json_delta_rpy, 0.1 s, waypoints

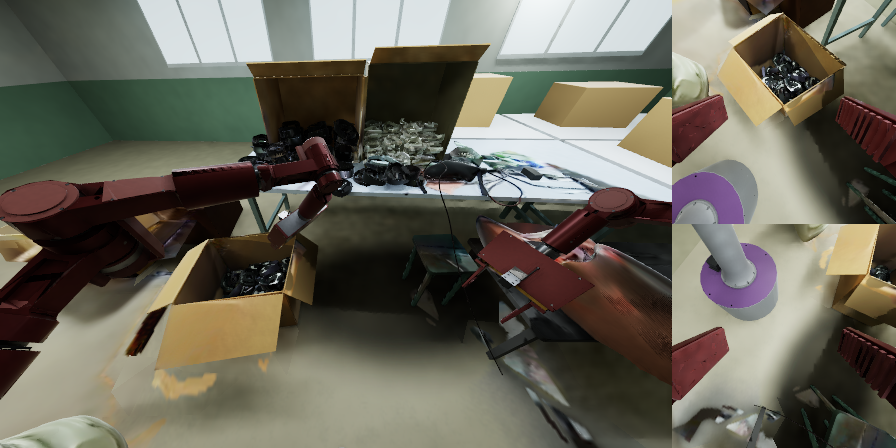R 546 -361 844, -24 50 -83, 89 46 2, 92. L 738 171 879, 30 51 -80, 83 -55 -5, 92. Base. Camera 320 0 1306, 74 2 -67, 1 -100 -2

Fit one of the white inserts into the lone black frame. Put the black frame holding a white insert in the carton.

{"right": {"position": {"x": -0.1, "y": 1.1, "z": 0.0}, "rotation": {"roll": 0.2, "pitch": -0.1, "yaw": 0.0}}, "left": {"position": {"x": 15.0, "y": -16.7, "z": 86.1}, "rotation": {"roll": 14.5, "pitch": -4.6, "yaw": -7.2}}, "base": {"forward": -0.1, "left": 0.0, "turn_left": 0.0}}
